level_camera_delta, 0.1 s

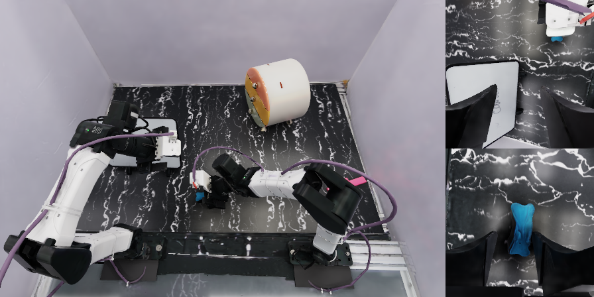R -68 840 277, -74 66 -8, -8 3 100, 53. L -195 636 343, 58 79 22, 2 25 -97, 67. Camera 865, -2 87 50, 100 2 0

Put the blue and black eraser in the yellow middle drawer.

R488503510501498505501 L500500500500500500501
